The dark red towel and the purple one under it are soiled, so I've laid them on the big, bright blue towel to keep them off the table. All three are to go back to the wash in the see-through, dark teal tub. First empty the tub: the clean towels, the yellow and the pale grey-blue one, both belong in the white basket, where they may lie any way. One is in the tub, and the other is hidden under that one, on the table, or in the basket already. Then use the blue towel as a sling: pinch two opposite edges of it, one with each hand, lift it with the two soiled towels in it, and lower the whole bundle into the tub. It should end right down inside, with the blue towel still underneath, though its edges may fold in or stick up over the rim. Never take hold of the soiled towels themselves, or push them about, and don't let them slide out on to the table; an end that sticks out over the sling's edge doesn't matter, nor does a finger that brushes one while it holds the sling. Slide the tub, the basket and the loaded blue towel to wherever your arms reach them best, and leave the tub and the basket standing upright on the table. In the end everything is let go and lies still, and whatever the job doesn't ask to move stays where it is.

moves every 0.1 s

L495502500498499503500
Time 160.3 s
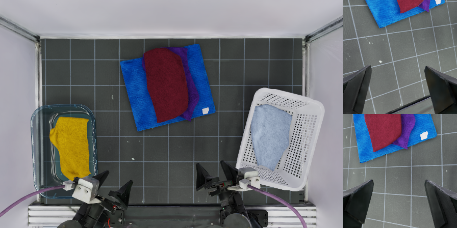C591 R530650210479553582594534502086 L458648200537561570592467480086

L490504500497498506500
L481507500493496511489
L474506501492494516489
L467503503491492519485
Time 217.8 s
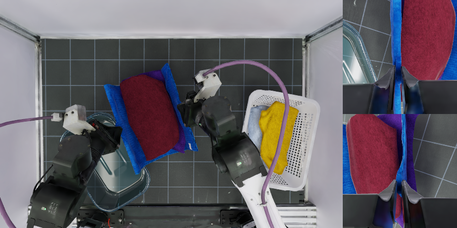C591 R504647255451569554587542525009 L457645238514577563586459531009

R461479465500495508491 L481482469505498491491
R459478464500495508491 L481484469505498491491
R458480463500495508491 L480487469504498491491
R462482465499496508492 L483490471504499492491
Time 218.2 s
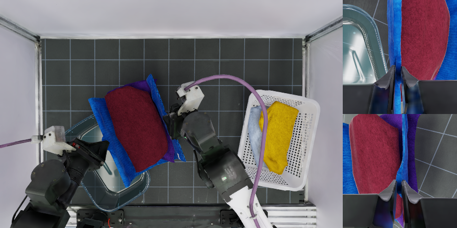C591 R493645246445566551583546530009 L447643227514574566582454535009

R462484465498496508491 L483490471504499492491
R462485465498497508492 L482491470504500492491
R467486468498497507491 L485493474504501493491
R464486466497497508491 L484494472504501493491
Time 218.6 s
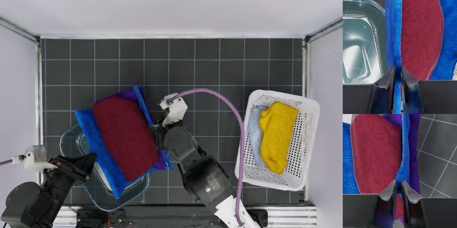C591 R482646239441565548581549533009 L438642218514571569577449538009

R463486464497496508491 L484495470503501494491
R468486468497497508491 L486497474502502494491
R466486465497496508491 L485497472502502494491
R464485464497496508492 L485498470502502493491
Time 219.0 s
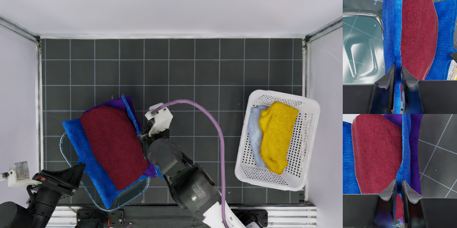C591 R473646232437563545578553534009 L430641211512569572574445540009

R469484467497496508492 L489500473501503493491
R465485464497496508492 L488498470502503493491
R464488463496496508492 L488498469502504493491
R468489467496496507492 L491499472501505493491
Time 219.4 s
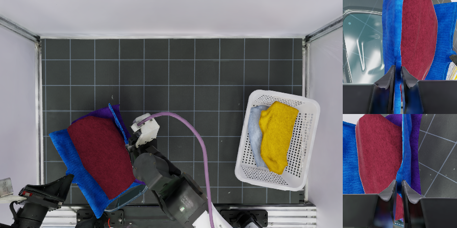C591 R464644224433561543574556536009 L420641202510567574569442543009

R465493465496496506492 L491503470501505493491
R464499464496495506492 L493505470502506493491
R469501470496496505492 L497506476502506493491
R474515476497496503492 L505515482501507495491
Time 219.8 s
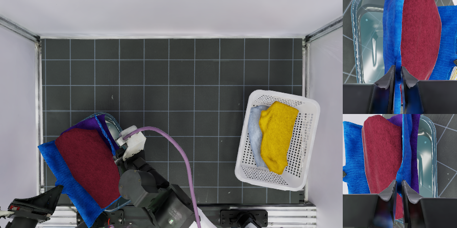C591 R455643217429557540570560539009 L412643194507566574566441546009

R481530482497497500492 L514523490501509496491
R486543486498498497492 L517533494500508497491
R487543489499498497492 L516535498500506498491
R487538494502498497492 L512531502500505501491
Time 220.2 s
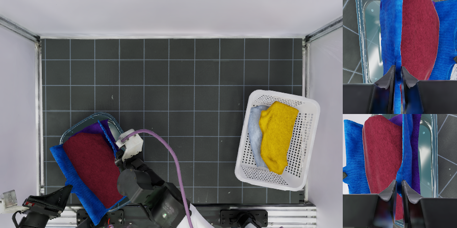C591 R454655213431562538572557539009 L414655190509569572568443547009

R488535497504498497492 L509528504500505504491
R489527498504498497492 L507518505500504502491
R491525498505498496492 L505516504499503503491
R492522499506498495492 L504514503499502503491
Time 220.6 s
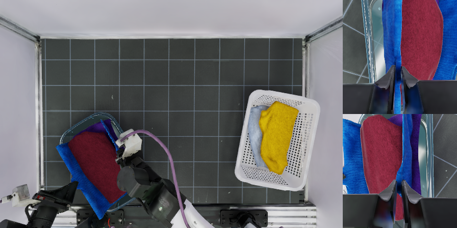C591 R454662213433563539574553541009 L414663190505571570572449547009

R494523498505498494492 L505515503498503504491
R494521498504498495492 L506510502499503502491
R495520498503498495492 L506508502499502501491
R495519497503499495492 L506507502499502500491
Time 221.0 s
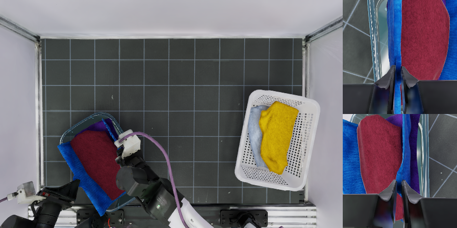C591 R454666214436564542576548543009 L414667190501573568575454548009

R495519496503498495492 L507508502499502500491
R495520496503498495491 L507508502499503500491
R496521496502498494492 L507508502498502500491
R496522496502499494492 L506509501498502500491
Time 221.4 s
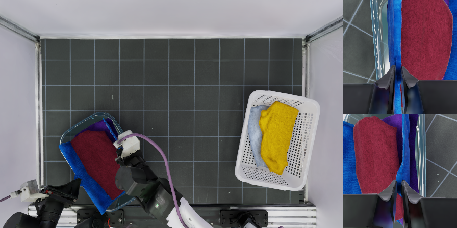C591 R454668214438565544578545545009 L413669190499574567577458548009

R496520495501499495492 L506507501
R496516494500498496491 L507505501
R496514494500498497492 L507503501499503498491
R496513494499498497491 L508502501500503498491
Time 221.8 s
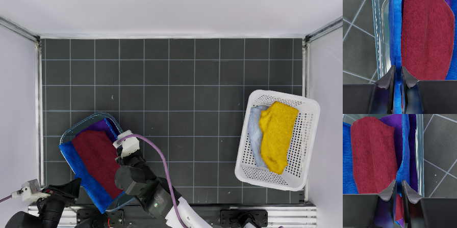C591 R454669214439565545578543545009 L413670190497574567577459549009

R496513493499498497492 L508502501500503497491
R496513494499498497492 L508501501500503497491
R496512494 L508501501500503497491
R497508494 L507501501500502497491
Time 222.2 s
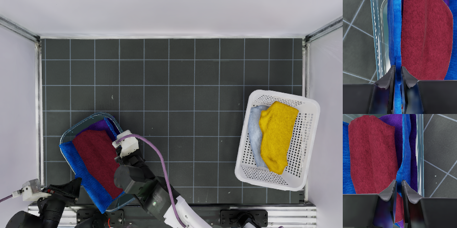C591 R453672214439566545579541546009 L414670190497574567578459548009

R498505494 L506501500499502497491
R500503495 L505501500
R500502496 L504501499
R501502497 L503501499
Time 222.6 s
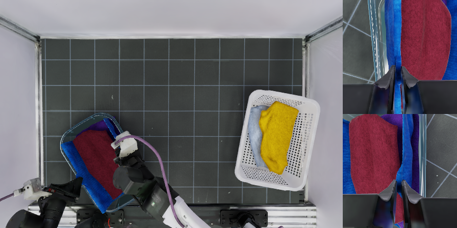C591 R453672213439566544579541546009 L414671190499574567578458547009

R501502498 L503500499
R501501498 L502500499
hold
hold
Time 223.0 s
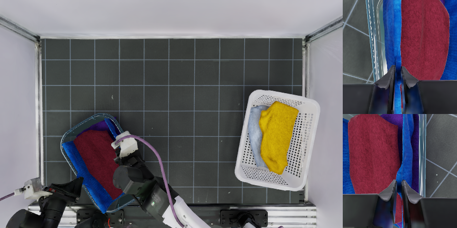C591 R453673213440567544579541546009 L415671191500574567578457547009

hold
hold
hold
hold
